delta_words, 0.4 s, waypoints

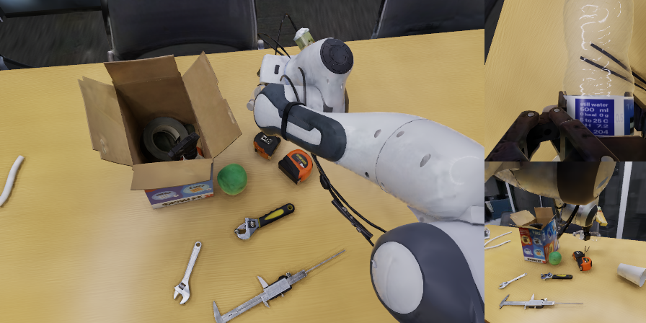R 68 749 599, -29 85 44, 55 52 -65, 62. Camera 866, 0 89 46, 100 0 0

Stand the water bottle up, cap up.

R left 31 up 23 away 3 tipnear 14 cw 12 tipleft 24 close 40
